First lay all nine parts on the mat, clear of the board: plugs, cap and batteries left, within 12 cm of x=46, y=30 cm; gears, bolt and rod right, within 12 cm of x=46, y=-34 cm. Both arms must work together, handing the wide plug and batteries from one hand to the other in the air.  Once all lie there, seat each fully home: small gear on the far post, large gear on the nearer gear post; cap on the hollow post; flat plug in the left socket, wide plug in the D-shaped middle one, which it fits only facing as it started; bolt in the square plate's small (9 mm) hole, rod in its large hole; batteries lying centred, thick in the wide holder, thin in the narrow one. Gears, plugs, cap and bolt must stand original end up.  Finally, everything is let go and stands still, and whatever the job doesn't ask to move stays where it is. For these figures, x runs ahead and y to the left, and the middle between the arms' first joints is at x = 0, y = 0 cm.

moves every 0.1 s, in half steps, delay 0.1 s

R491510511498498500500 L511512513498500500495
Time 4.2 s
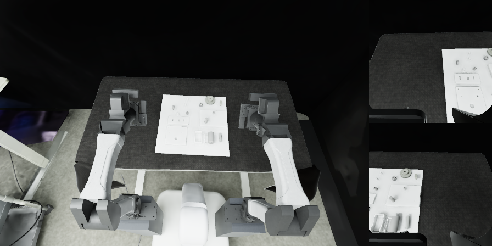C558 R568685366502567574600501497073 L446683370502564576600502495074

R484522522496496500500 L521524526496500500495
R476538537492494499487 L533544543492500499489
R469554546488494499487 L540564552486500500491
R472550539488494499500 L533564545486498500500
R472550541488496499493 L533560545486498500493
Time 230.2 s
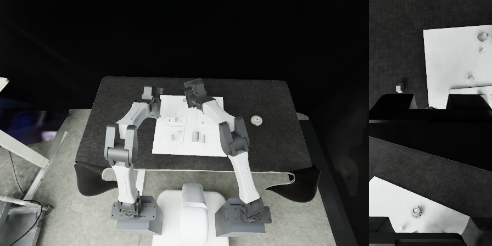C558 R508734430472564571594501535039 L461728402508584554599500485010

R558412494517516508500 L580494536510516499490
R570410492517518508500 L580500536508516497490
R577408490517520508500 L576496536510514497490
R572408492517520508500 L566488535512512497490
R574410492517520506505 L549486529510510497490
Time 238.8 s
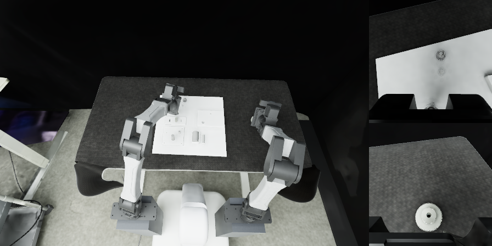C558 R597730393520563575597501474047 L484734413519579559595501468010

L500504500
hold
hold
hold
L498504500
L498504498
L498504498
L498504498
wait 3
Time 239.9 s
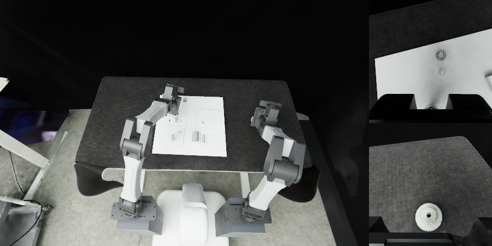C558 R597730393520563575597501474047 L484735413519578559595501468010

hold
R500506514 L500500498498500500526
R499512530 L500500500500500500526
R504518538500498500500 L500498500500500500523
R506520538
R503518530
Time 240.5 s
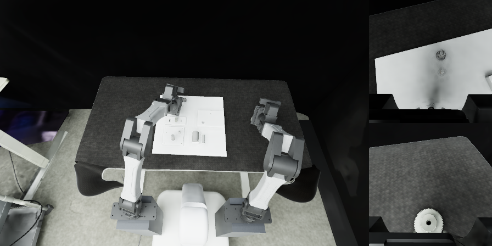C558 R599732398520563575597501474047 L484735413519578559595501468036

R502518522
R502520516 L500490500
R501522512 L500482500
R499516506 L500472500
R498508502 L503460506
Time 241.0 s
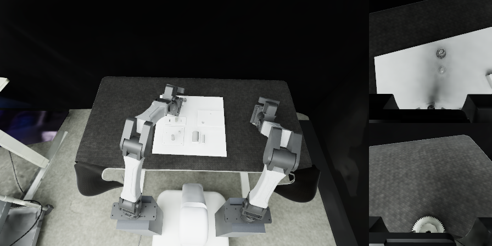C558 R600737402520563575597501474047 L484735412518580558595501468036

L505440511506500497500
L506420517510500497500
L502410518512500497500
L496406517511500495500
L473416515508494497500
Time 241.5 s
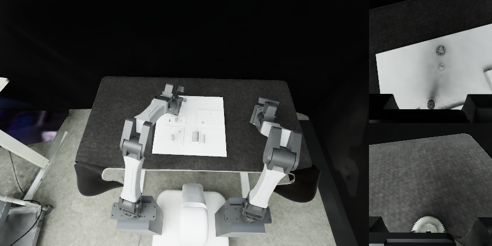C558 R600737402520563575597501474047 L483733410517582554595501468036

L453422513506488497500
L427434514506482497500
L413444514504478496500
L410448508502478496500
L412454504500478496500
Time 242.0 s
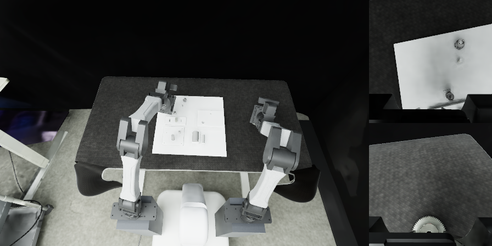C558 R599737402519563575597501474047 L472732409511586549597501476036

L418458503502478496500
L422462504502480496500
L442462504504484496500
L450464503502486496500
L458466503502488498500
